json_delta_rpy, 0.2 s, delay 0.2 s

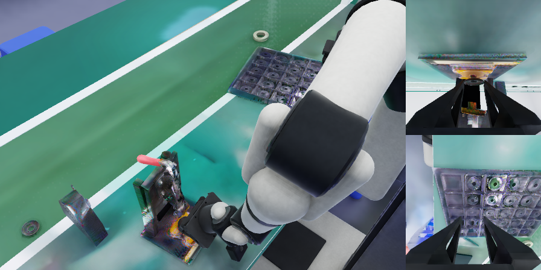R 215 -256 112, 0 0 -100, 96 28 0, 44. L 245 368 39, 62 10 -78, -15 99 1, 39. Camera -41 650 762, 44 -52 -73, -76 -65 0

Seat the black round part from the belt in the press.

{"right": {"grip": 0.48}, "left": {"position": {"x": -0.2, "y": -0.4, "z": -1.7}, "grip": 0.31}}
